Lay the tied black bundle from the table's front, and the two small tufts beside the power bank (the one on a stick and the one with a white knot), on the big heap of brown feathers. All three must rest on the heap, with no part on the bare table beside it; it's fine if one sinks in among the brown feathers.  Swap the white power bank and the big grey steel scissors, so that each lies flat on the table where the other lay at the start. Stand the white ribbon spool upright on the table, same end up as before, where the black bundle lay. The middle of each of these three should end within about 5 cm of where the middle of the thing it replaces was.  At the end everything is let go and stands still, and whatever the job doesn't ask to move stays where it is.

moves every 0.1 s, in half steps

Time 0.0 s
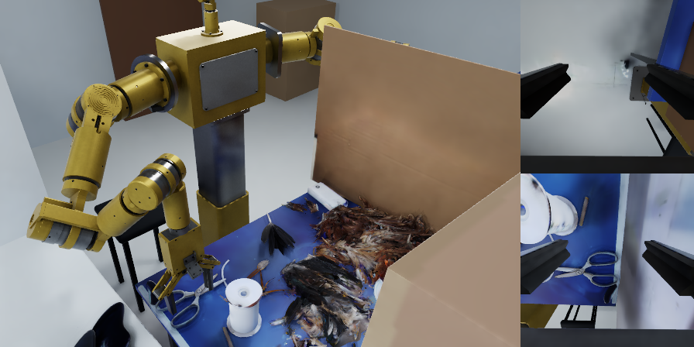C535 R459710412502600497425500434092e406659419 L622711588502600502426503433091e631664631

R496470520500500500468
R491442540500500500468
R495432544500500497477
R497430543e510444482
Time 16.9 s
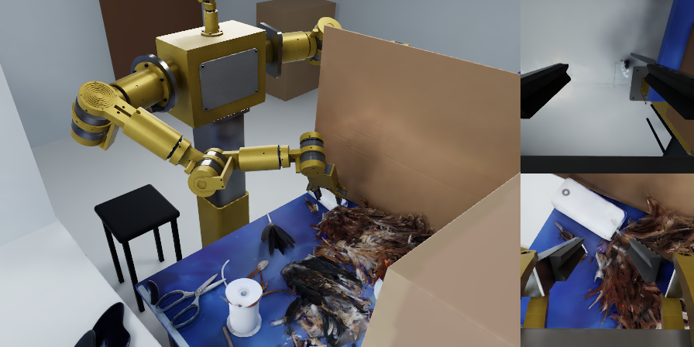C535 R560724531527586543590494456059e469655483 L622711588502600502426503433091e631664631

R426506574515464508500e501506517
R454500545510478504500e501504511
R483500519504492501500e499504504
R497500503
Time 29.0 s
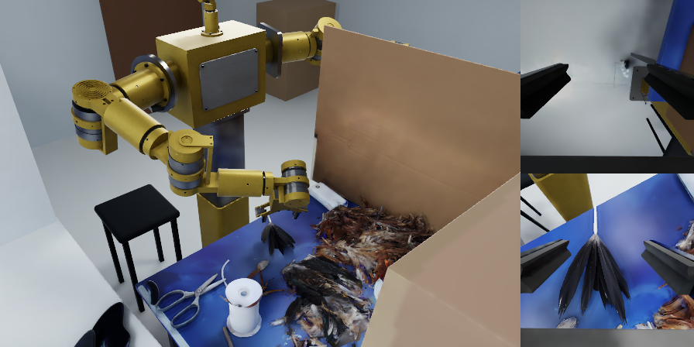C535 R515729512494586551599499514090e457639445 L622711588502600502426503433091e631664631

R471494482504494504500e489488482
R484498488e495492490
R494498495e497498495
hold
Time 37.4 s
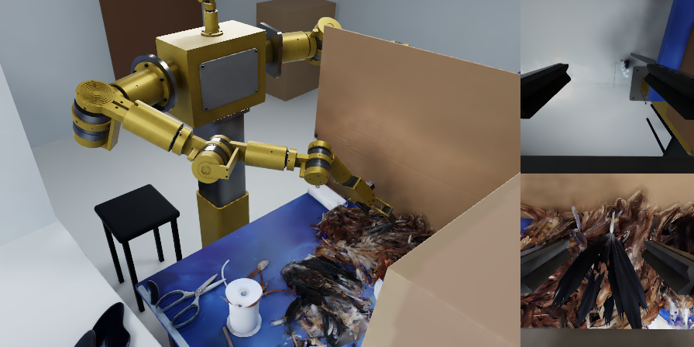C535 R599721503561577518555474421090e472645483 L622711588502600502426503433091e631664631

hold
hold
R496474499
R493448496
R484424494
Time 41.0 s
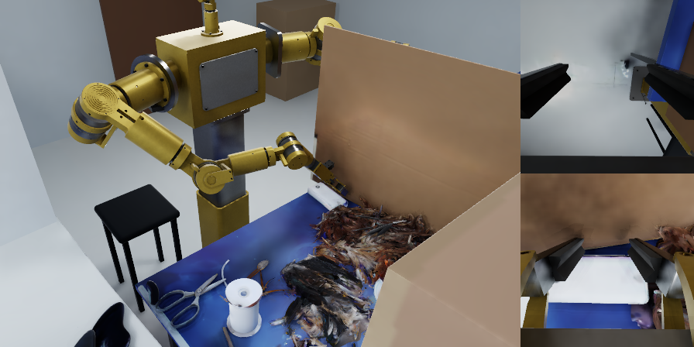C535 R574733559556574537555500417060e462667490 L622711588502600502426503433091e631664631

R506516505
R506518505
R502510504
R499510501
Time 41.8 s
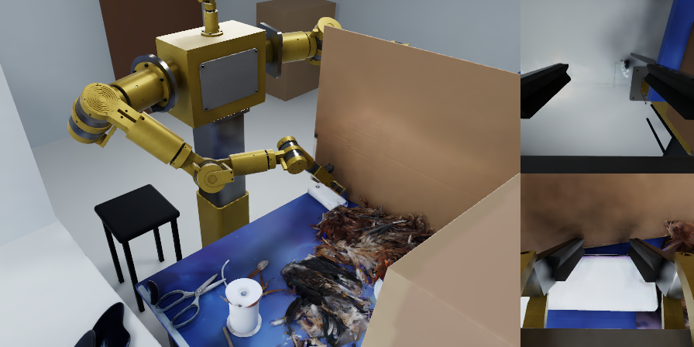C535 R575737560556574537555500417060e462668492 L622711588502600502426503433091e631664631

R485502487496500504500e503492481
R487502488e505490483
R488500487496498502500
R485502487496500504500
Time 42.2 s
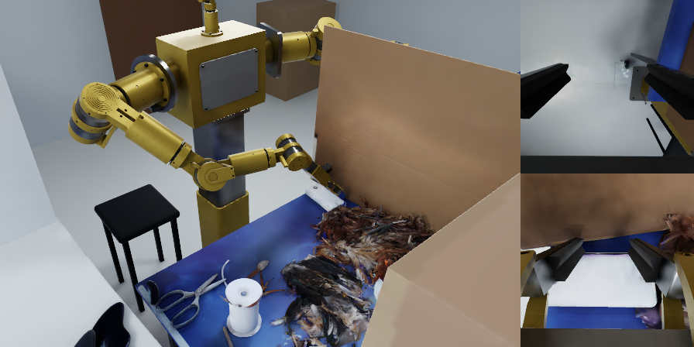C535 R572736559554576536556500417060e462667489 L622711588502600502426503433091e631664631

R484502488
R484502488497500503500
R484504485495500506500
R484502488495500506500
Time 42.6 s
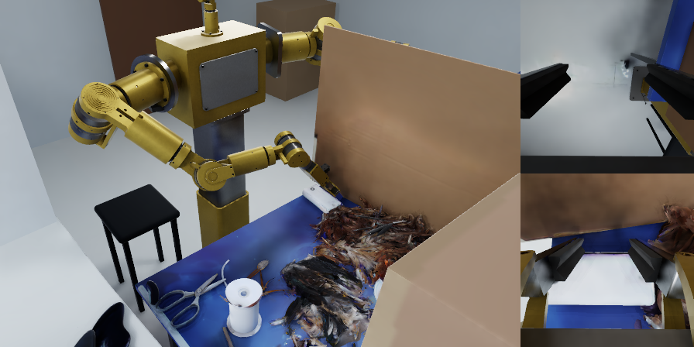C535 R568736556551579534555499417060e463666487 L622711588502600502426503433091e631664631

R484502488495500506500
R484504488495500506500
R484502488496500504500
R484502488498500506500
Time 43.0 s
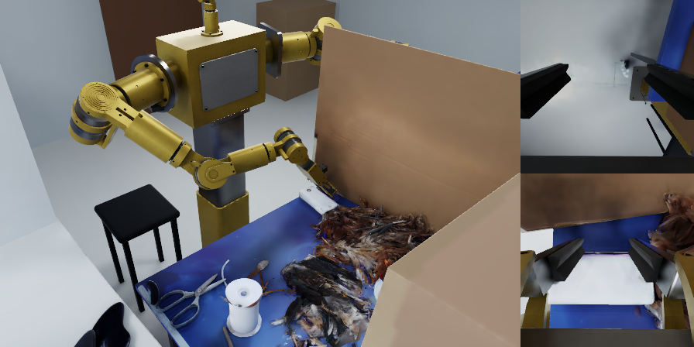C535 R565737554548582531556499417061e463665486 L622711588502600502426503433091e631664631

R484504485496500507500
R485504487495500506500
R484502488
R484502488497500503500
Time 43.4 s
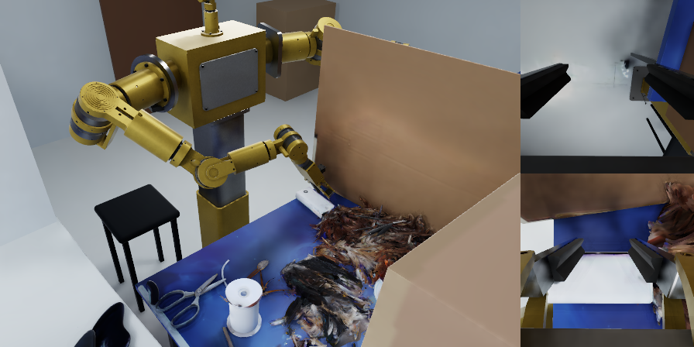C535 R562737552545584529555499417061e464664485 L622711588502600502426503433091e631664631

R484504485e500494482
R484504485497500503500e500494482
R483506483
R482504487497500503500
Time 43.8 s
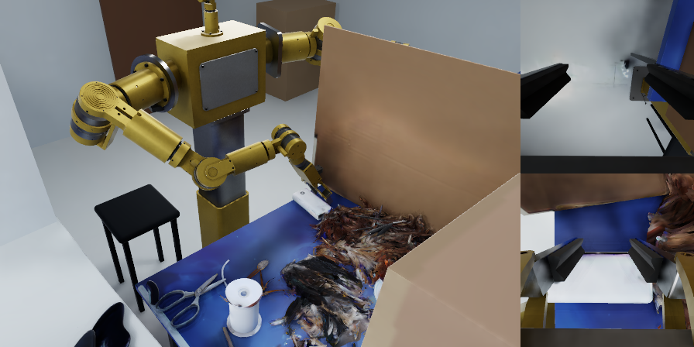C535 R559737550544585529555499417061e463663482 L622711588502600502426503433091e631664631

R482504487
R484504485497500503500
R482504484496500504500
R482504487
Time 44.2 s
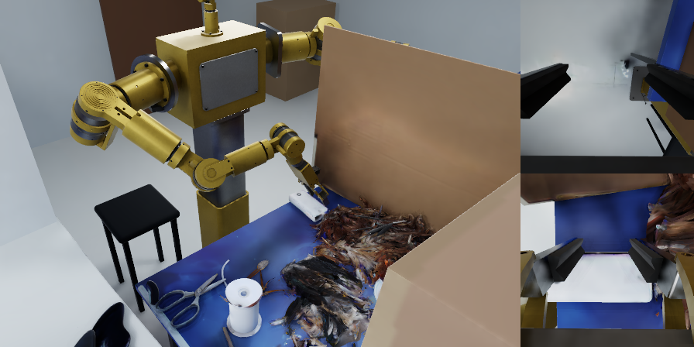C535 R555737548542587527555499417061e463664480 L622711588502600502426503433091e631664631

R482504487497500503500
R484506485
R482506487
R481504486
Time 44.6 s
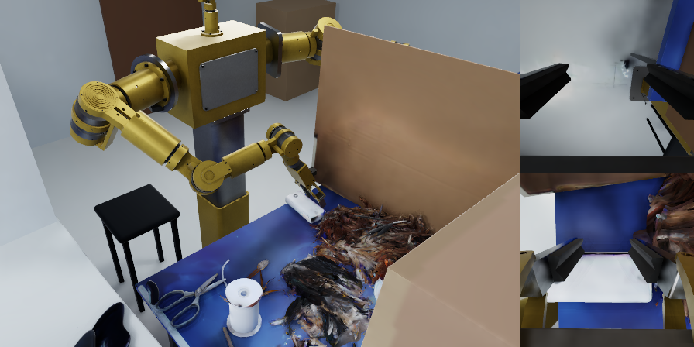C535 R552737546541587526555499417061e462664477 L622711588502600502426503433091e631664631

R482504484
R484504485
R490504491e499496486
R488506489e499496486
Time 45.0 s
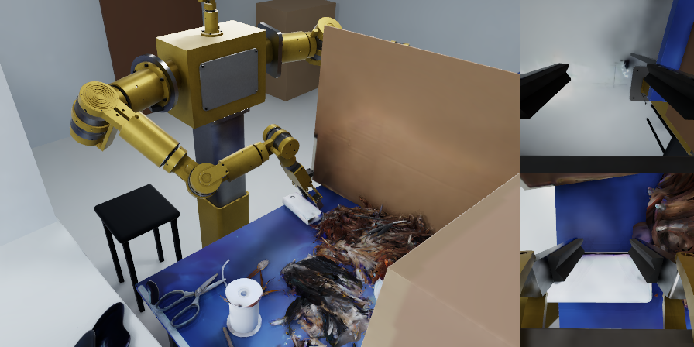C535 R549737544541587526555499417062e461665474 L622711588502600502426503433091e631664631

R484504485
R481504486
R482504487
R482506487
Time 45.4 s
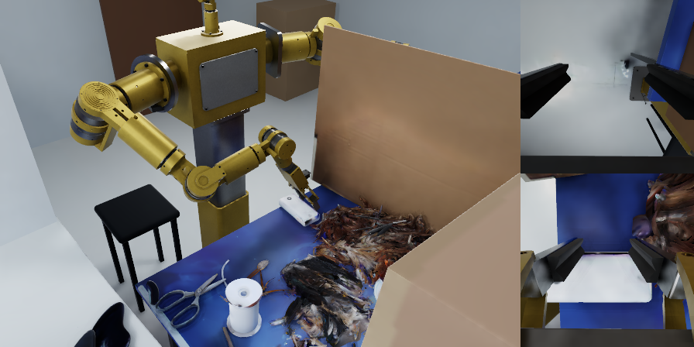C535 R546737542541587526555499417062e459666470 L622711588502600502426503433091e631664631

R481506486
R482504487
R485504487
R488504489
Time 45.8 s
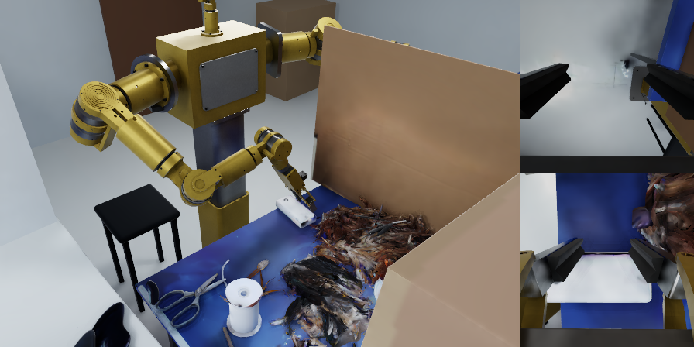C535 R543737540541587526555499417062e457667467 L622711588502600502426503433091e631664631

R490504491
R488504492
R488504492
R490504491
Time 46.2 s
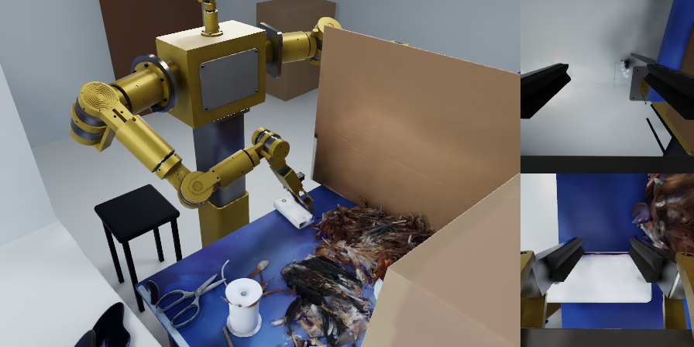C535 R541737539541587526555499417062e456667465 L622711588502600502426503433091e631664631

R491504492
R491506492
R490506494
R491504495
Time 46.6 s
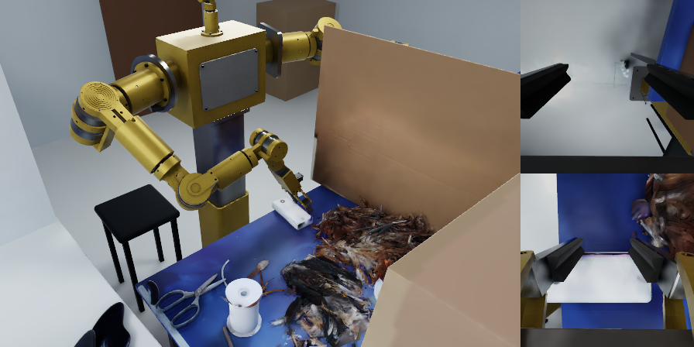C535 R540737538541587526555499417062e455667464 L622711588502600502426503433091e631664631

R491504495
R497496497
R501488499
R503486500
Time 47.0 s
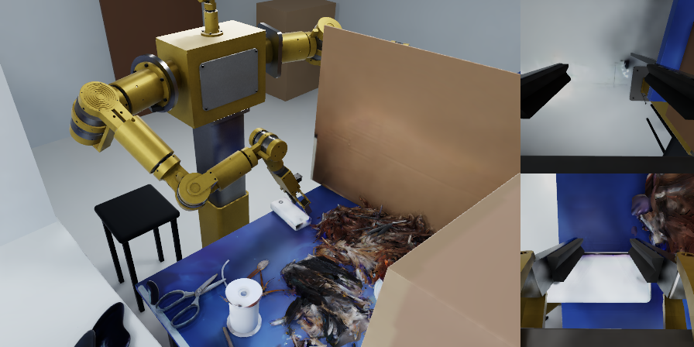C535 R539737537540588525555499417062e455667463 L622711588502600502426503433091e631664631

R503492500
hold
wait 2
R500472500
R500444500
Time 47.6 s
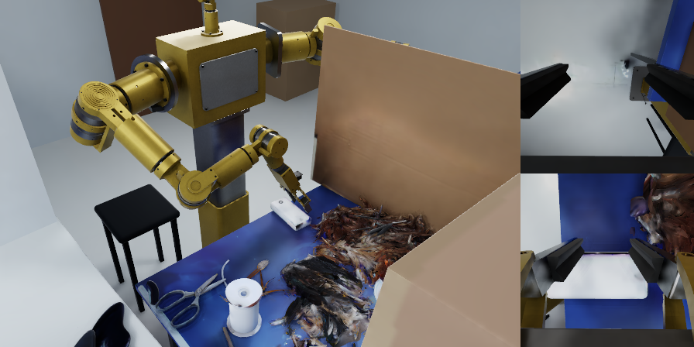C535 R538735536540588525555499417062e456666463 L622711588502600502426503433091e631664631

R502424491
R503420481
R496416462500500500484
R491418447500500500484
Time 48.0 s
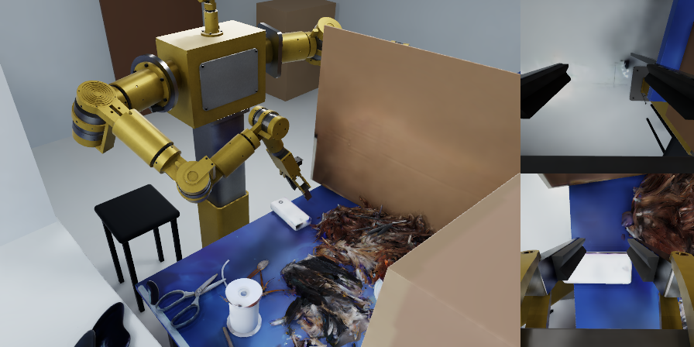C535 R536716532539588526556500417051e459657459 L622711588502600502426503433091e631664631

R498452463499500499490
R503486487
hold
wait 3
R485512478494498500500e494498486
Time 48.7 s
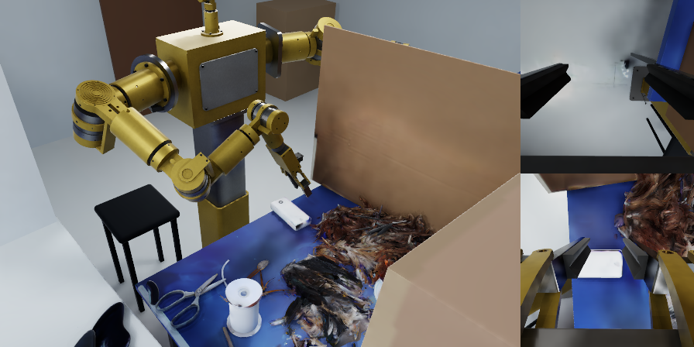C535 R536712528539588525556499417045e458653454 L622711588502600502426503433091e631664631

R443538420479494508500e477486453
R386568342463492518500e457466416
R334578280450490526500e433450389
R287572243444492536500e414438380
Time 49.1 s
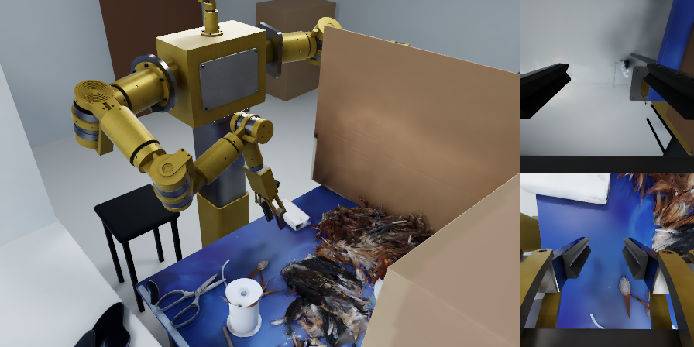C535 R507726494523597501563486424045e449647439 L622711588502600502426503433091e631664631

R367536339467498522500e445460430
R358518347470498522500e437458436
R290514315462498536500e414446426
R293500329467500535500e414448434
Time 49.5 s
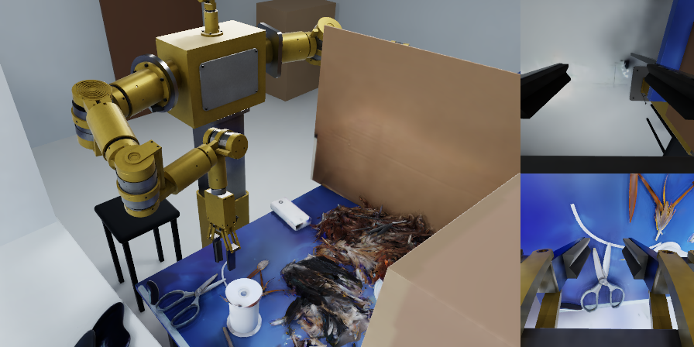C535 R469731459502597476569482430045e435638425 L622711588502600502426503433091e631664631

R372492397481502521500e441468461
R447494458492502509500e474486485
R491498492
hold
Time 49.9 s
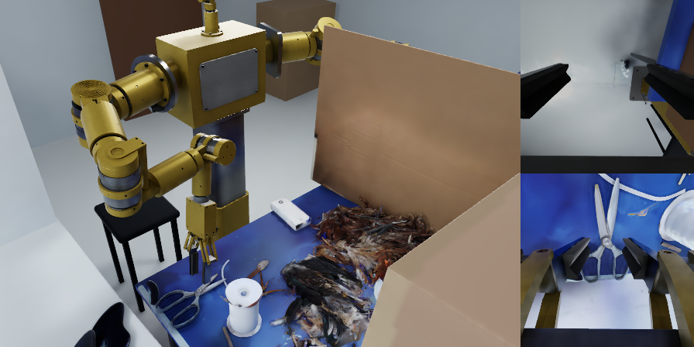C535 R458730450495595470570482430045e429634420 L622711588502600502426503433091e631664631

hold
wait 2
R498512496
R497522492
R494526492
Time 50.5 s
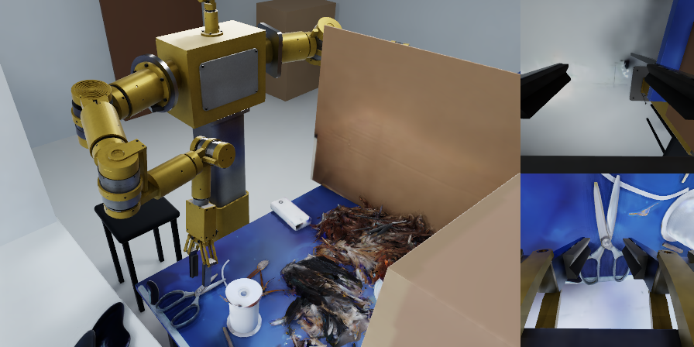C535 R457733449495595470570482431045e428635420 L622711588502600502426503433091e631664631

R492526491
R495528490e490496494
R497528492e493494496
R497526489
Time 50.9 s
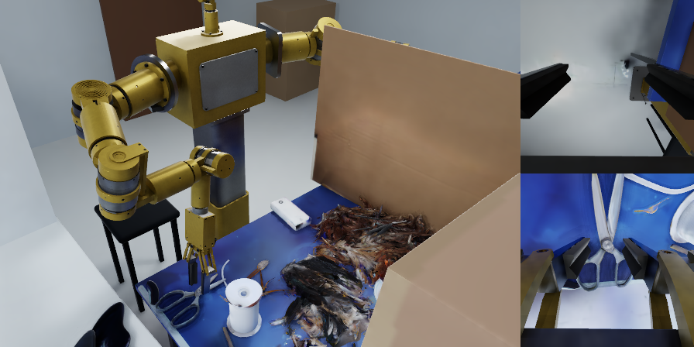C535 R457738447495595470570482430045e426636419 L622711588502600502426503433091e631664631

R497516495
R496508499
R500508497
R499506499500500500460
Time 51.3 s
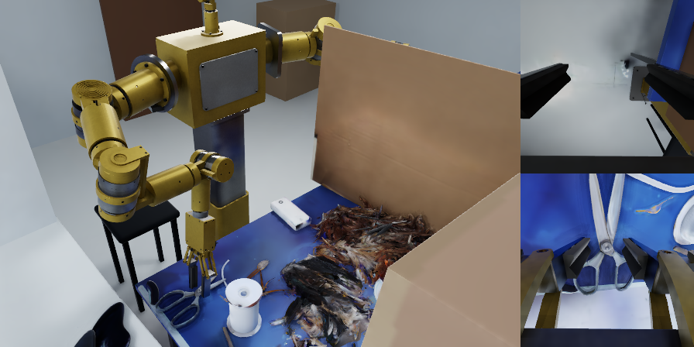C535 R457741446495595470570482430039e426636419 L622711588502600502426503433091e631664631

R499502499500500500460e500490497
R500500500501500501467e501490499
R501498499500500500482
R500500500500500500482
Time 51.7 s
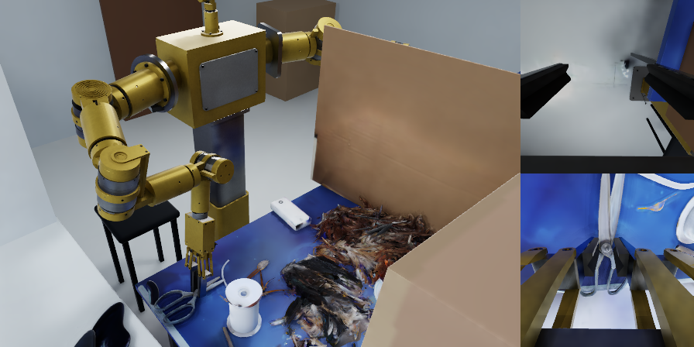C535 R456741446494595471570483430019e426635419 L622711588502600502426503433091e631664631

R500500500500498500482
R500492500
R500484500
R498452506
R494422513
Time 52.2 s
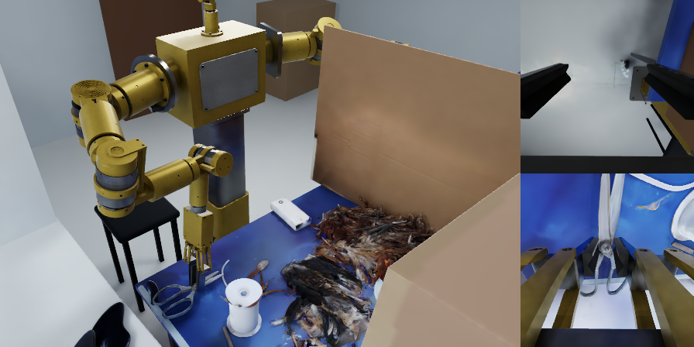C535 R455734447494595471570484431019e426631419 L622711588502600502426503433091e631664631

R497416516
R497420519e513434503
R496420520e516430506
R495416517
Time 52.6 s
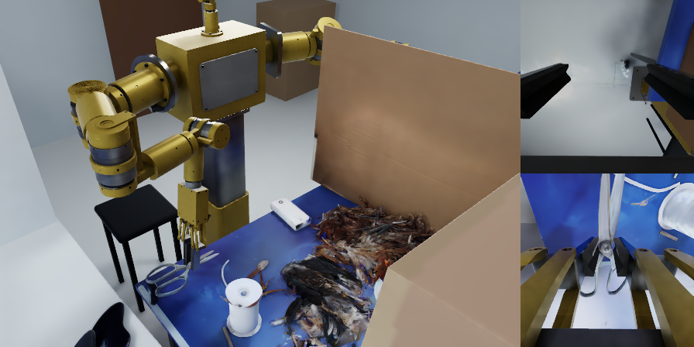C535 R452717452493595471570484430019e429620420 L622711588502600502426503433091e631664631

R497418519
R496420520
R499452510e502454507
R506488500e497476503
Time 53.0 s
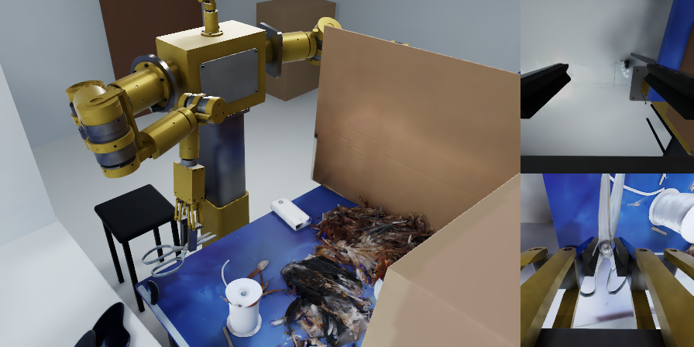C535 R451705455495595471570483430019e430611421 L622711588502600502426503433091e631664631

R501498496
hold
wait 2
R515506513503496500490e507504504
R551522542511484499490e528512514
